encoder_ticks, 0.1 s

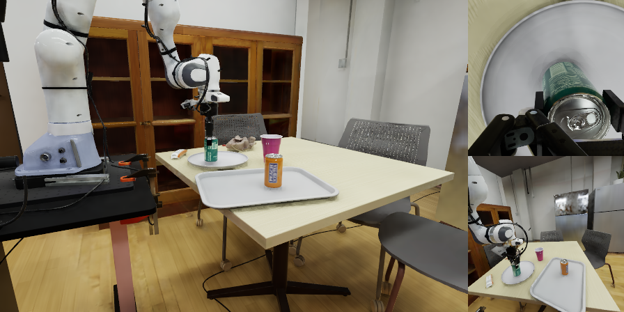R joints 6 19 5 -138 -3 157 31, 481 105 93, -1 2 -100, 32 95 1, 58. Camera 118 -954 317, 40 88 -25, 91 -41 0
2118,2263,2107,476,2011,3829,2398,58

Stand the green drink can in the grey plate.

2133,2271,2090,474,1987,3841,2428,18
